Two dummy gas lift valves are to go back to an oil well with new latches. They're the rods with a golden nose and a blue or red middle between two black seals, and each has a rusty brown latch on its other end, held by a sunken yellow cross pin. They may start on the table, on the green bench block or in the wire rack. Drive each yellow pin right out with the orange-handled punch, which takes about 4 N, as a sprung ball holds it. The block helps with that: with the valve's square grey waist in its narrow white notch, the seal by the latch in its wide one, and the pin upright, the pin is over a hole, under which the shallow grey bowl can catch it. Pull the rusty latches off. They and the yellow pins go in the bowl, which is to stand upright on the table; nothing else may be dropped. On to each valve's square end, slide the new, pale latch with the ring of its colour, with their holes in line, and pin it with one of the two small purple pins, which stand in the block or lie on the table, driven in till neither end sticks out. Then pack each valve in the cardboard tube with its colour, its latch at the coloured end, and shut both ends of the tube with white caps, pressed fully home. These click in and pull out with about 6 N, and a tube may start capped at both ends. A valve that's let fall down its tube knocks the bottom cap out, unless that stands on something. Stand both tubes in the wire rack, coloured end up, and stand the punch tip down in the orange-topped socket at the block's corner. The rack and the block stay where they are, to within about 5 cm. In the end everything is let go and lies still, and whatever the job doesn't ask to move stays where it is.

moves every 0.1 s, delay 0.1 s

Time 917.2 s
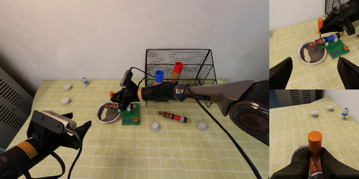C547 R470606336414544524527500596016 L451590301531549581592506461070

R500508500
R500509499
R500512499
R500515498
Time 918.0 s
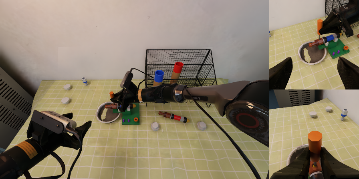C547 R470607337413542525527498596016 L451590301531549581592506461070

R501514498497499498490
R501514498497499498490
R501509499
R501501499
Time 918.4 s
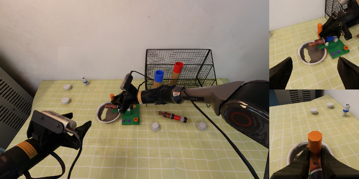C547 R470612336413544523527501596017 L451590301531549581592506461070

R500493500
R500491500
R500492500
R499492500
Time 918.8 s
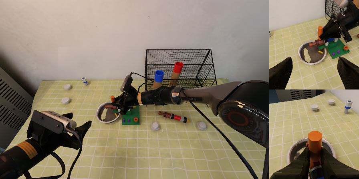C547 R470613336414545523526501597017 L451590301531549581592506461070

R499493500
R499495500
R500497500
hold
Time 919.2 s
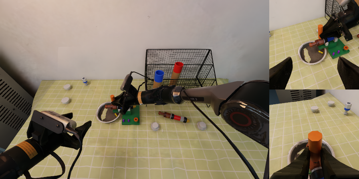C547 R470612336414545523526501597017 L451590301531549581592506461070

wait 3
R500489501
R501478501501501501490
R501473502
R501471503
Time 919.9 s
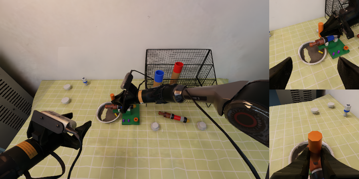C547 R470608336413544523526501597017 L451590301531549581592506461070

R501481504
R501492504
R501499505
R501501505
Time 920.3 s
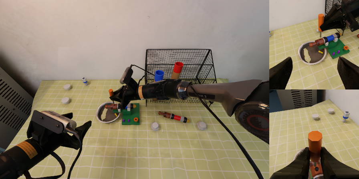C547 R470602335412543522525501597017 L451590301531549581592506461070

R501501505
R501501505
R501501504
R500501502
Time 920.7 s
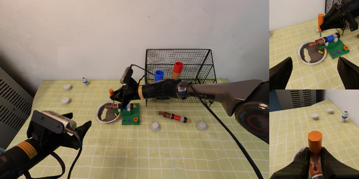C547 R470602336413543523526500597017 L451590301531549581592506461070

hold
hold
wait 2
R507494489501496502490
R513488478502492504490
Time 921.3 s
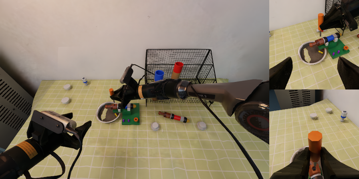C547 R470602336413543524527500596017 L451590301531549581592506461070

R529494464507488503490
R543501458511486502490
R548522468507492500490
R548537482501498499490
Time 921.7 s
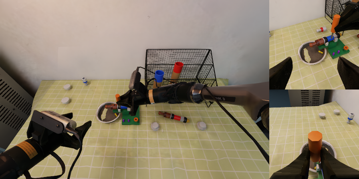C547 R480602326411542517515493599017 L451590301531549581592506461070

R540539493496502499490
R533535497493504500490
R522526498493503501490
R515520497493503502490
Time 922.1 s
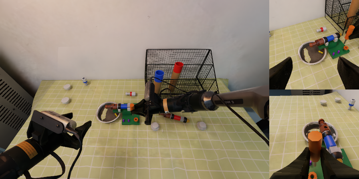C547 R494613324412545517517495598017 L451590301531549581592506461070

R508511497495501502490
R503505496497501502490
R501502496498500502490
R500502496
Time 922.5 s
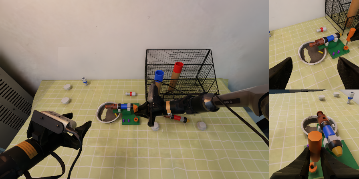C547 R496617324413545518519498598017 L451590301531549581592506461070

R500502496
R500502496
R500502497
R501501498
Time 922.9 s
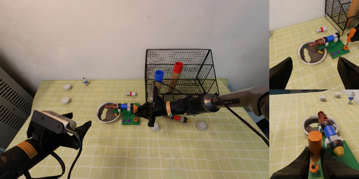C547 R496617323412544517518499598017 L451590301531549581592506461070

hold
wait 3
R499502499
R498504498
R498504498
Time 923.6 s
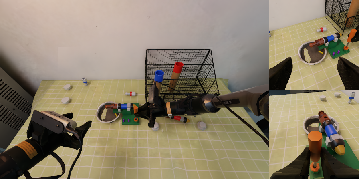C547 R496617323412544517519500598017 L451590301531549581592506461070

R498503498
R498501499
R498500499
R498500498
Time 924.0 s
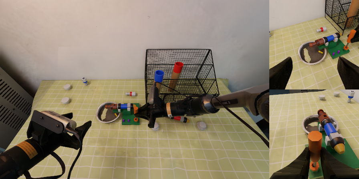C547 R497618323412544518519500598017 L451590301531549581592506461070

R498500498
R499500499
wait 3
R500502500
R500505500
R500507500
R500507500
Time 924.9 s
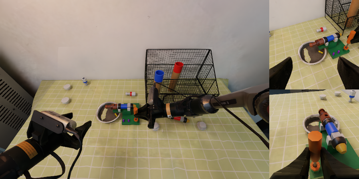C547 R496619323412544517519500598017 L451590301531549581592506461070

R500504500
R500502500
hold
hold
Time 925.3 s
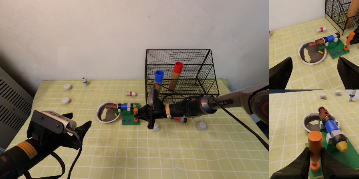C547 R496620323412544517519500598017 L451590301531549581592506461070

R500506499
R500512499
R500516499
R500517500
R500510500
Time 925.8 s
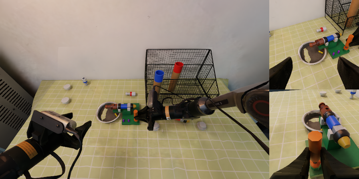C547 R496624323412544517519500598017 L451590301531549581592506461070

R500504500
hold
hold
hold
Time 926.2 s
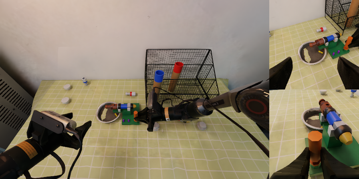C547 R496626323412544517519500598017 L451590301531549581592506461070

R500501500500499500514 L502498507496503508500
R500501499500499500513 L505497514492506516500
R515493498501500500510 L509498525487513526491
R530485497 L512501531482518531491
R533466505508508497507 L516507536480524533489
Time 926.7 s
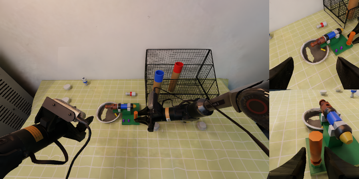C547 R498625322412543517519500598028 L453588307527561574586519452064

R528450513514515496507 L518513538478527530493
R527435517518524495514 L518522539477530527491
R531428518519530495511 L518528539476532524494
R540429506515533497515 L519537536475534520495
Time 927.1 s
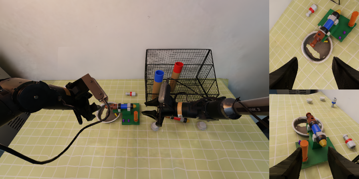C547 R507607325417541538535484592042 L459592320521584550557531424051

R547433495511533499511 L518540534475536516500
R553447479503531503515 L515541528477534510500
R555459468498528506511 L512540522479531507500
R552477455491522509509 L509532513484523503500
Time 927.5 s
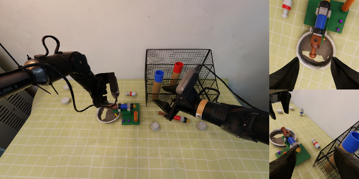C547 R521584322436533569564473572062 L465604333517597519518516403048

R549490447487517511505 L507526507487517501500
R538504445484510511500 L504515501491510500500
R530512447483506511500 L502508498494505500500
R519515459485502509500 L500504496496502499500
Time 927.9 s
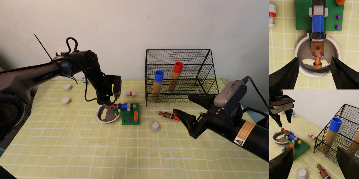C547 R535579305444533576578488562069 L467611337517598505500505400048

R513514468488500507500 L500503496497500499500
R507509482493500504500 L500504496497500499500
R504506492496500501500 L500504496497500500500
R503503497 L500503496
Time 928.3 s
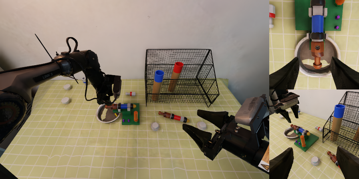C547 R538581295442536573579503562069 L467611337517598504499504400048

R503502499 L500502497
R503502499
R502502499
R502501500
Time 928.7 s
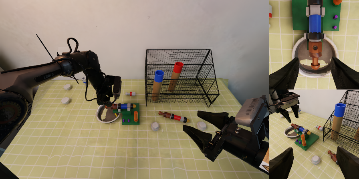C547 R538582294441536572578503562069 L467611336517599502499503400048

hold
hold
hold
hold
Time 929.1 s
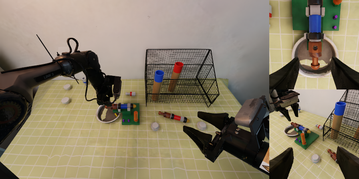C547 R538582294442537572578503562069 L467611336517599502499503400048

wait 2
L503513500
L507526501500499499500
L507533502
L508534502
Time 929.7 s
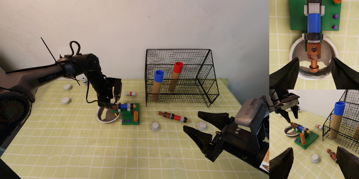C547 R539582294442537572579503562069 L467616336517599501500501400048

L507526502
L506520502
L504511502501500500486
L503506501501500500486
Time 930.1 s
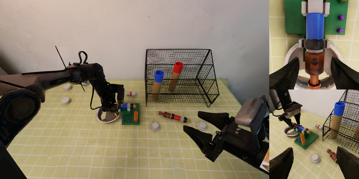C547 R539582294442537572579503562069 L469624336517598501501501400045

L502503500501500500493
L502501500
L501501500
hold
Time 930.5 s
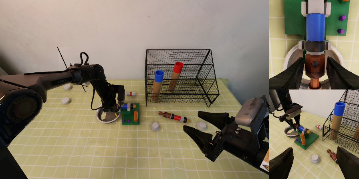C547 R539582294442537572579503562069 L469625336517598501501501400035

L501501500501501500466
L501501500501501500466
L501500500501500500474
L500500500500500500474
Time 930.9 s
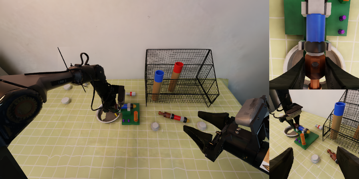C547 R539582294442537572579503562069 L469625336517598502500502400027

L500500500500500500474
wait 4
L493500500500500500508
L485500500
L479500500
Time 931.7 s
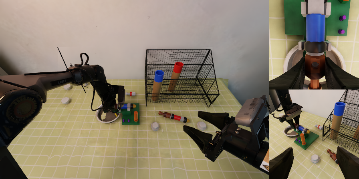C547 R539582294442537572579503562069 L469625336518598502500502400027

L474500500
L472500500
L473499499
L480499499
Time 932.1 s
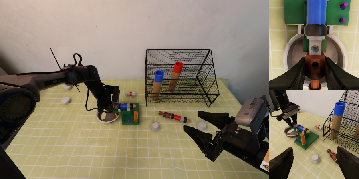C547 R539582294442537572579503562069 L463626336518598502500502400027

L488498499
L499502509
L505508519502500500500
L506516519
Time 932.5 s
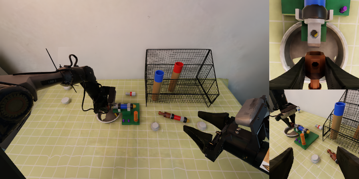C547 R539582294442537572579503562069 L460627336518598501500501400027

L504522515
L502522509
L501521507
L500513504
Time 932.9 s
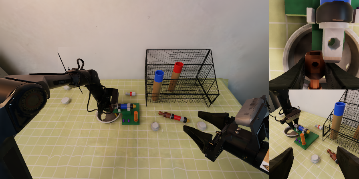C547 R539582294442537572579503562069 L461634340517598502500502400027

L499507502
hold
hold
hold
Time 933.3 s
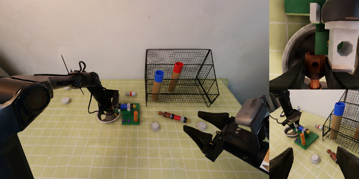C547 R539582294442537572579503562069 L461637341518598503500503400027

L499500500499500500514
L499500500499500500510
L495484499
L491468499
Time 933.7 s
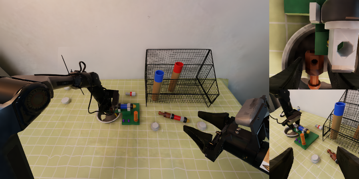C547 R539582294442537572579503562069 L461637341518598503500503400037

L482462506502496502500
L473461514506492505500
L455476529512483509500
L442489540516477512500
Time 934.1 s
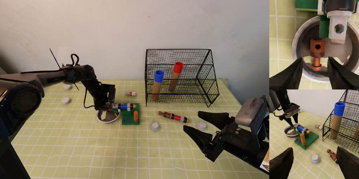C547 R539582294442537572579503562069 L456628343515599505504505400037

L431495549521473512500
L426495553524471512500
L424495551526472510500
L424495549526473508500
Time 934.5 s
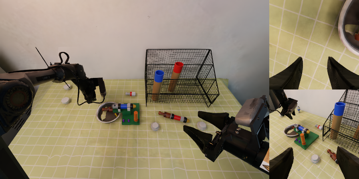C547 R539582294442537572579503562069 L436626358498596529531528409037

L425494549528475505505
L426492549531476502505
L428490550536480497505
L430489551540483492500
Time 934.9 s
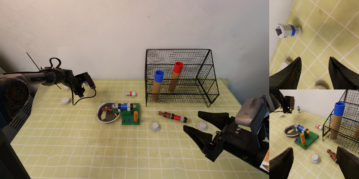C547 R539582294442537572579503562069 L411625374482582554552555434042

L445489544537489488500
L469492531528495485500
L482494528529502478500
L498497522528509469500
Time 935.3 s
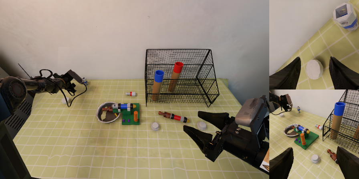C547 R539582294442537572579503562069 L394625387482560578568565466043

L507499517528513461500
L519499505522517457500
L530498497517520456500
L534496490511521459500
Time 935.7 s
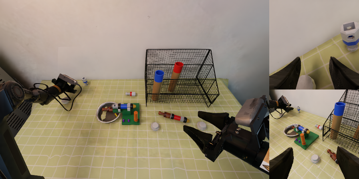C547 R539582294442537572579503562069 L396628391512539591587540471043

L534495486507521464500
L527494486503517473500
L520493488502513480500
L511493494501508489500
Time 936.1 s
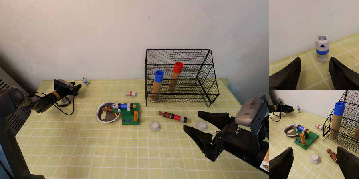C547 R539582294442537572579503562069 L405629387541524588590507456043

L506493497501505494500
L502494499501502498500
L501494500
L501495500
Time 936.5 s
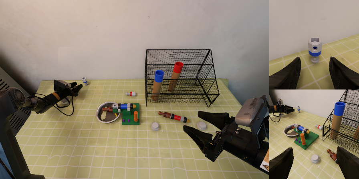C547 R539582294442537572579503562069 L407629386546521586588501453043

L501495500
L500495500
L500496500
L500497500
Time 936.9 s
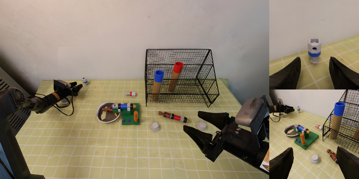C547 R539582294442537572579503562069 L408628386547520586588500452043

L500497501
L500498501
hold
hold
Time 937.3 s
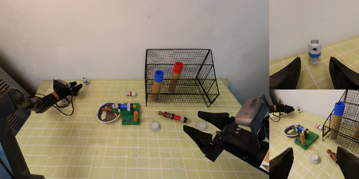C547 R539582294442537572579503562069 L408628386547520586588500452043

hold
L507500512
L513502524
L516505529
L517511529
L512513523498498498500
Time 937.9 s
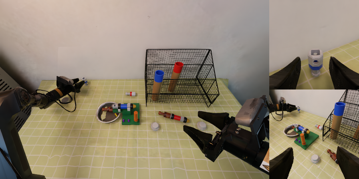C547 R539582294442537572579503562069 L411626392548518586587503451043

L508512518498498498500
L503510511498498499491
L501508506498498499491
L499507502498498499495
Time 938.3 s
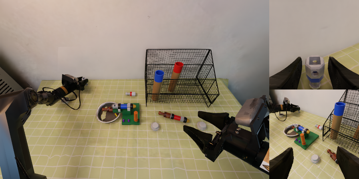C547 R539582294442537572579503562069 L414628398548518586587502451038

L499507501
L499508501
L499508501
L500507501499499500465
L501504501499499500465
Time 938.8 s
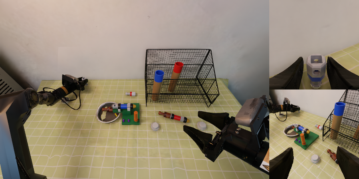C547 R539582294442537572579503562069 L414629398547519586588501452031

L501502501500500500475
L501502500500500500475
L500502500500500501475
L500502499
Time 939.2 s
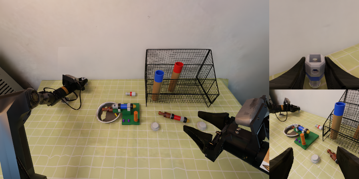C547 R539582294442537572579503562069 L414629398546519587588501453026

hold
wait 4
L500486499500500502490
L499471499501499504490
L497458502502494519490
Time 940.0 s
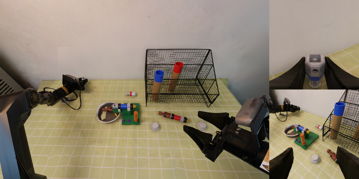C547 R539582294442537572579503562069 L414629398546520587588501453026

L495446506505491534490
L505450508504491546490
L514459508501491549490
L526475500493493549490
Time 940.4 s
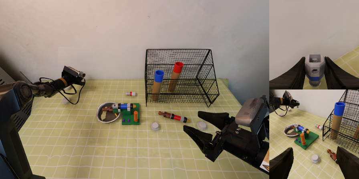C547 R539582294442537572579503562069 L413617400529533590585536460026

L533486493488494548490
L540496479481497546490
L544502468476499544490
L546507452471502538490
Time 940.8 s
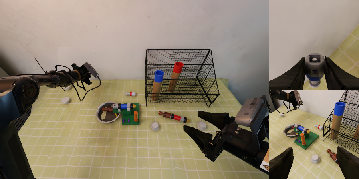C547 R539582294442537572579503562069 L425615396501555583555569453026

L546509441467505533490
L544511430464508526490
L541510425463509520490
L537505422463511514490
